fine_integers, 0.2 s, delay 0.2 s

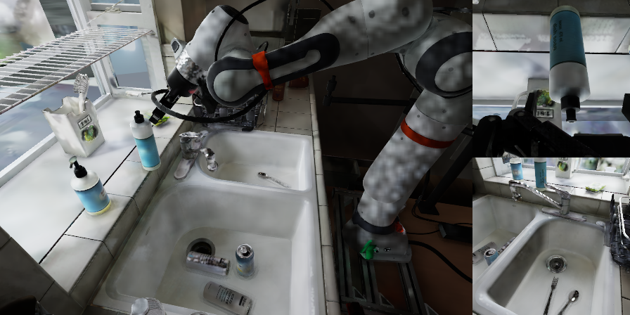R 687 52 300, 65 5 -76, -7 100 0, 88. Camera 308 615 666, 19 -74 -64, -97 -25 0
68682,5225,29991,-891,24313,295,8760

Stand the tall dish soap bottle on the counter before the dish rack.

75095,5732,23749,-834,24409,302,8760
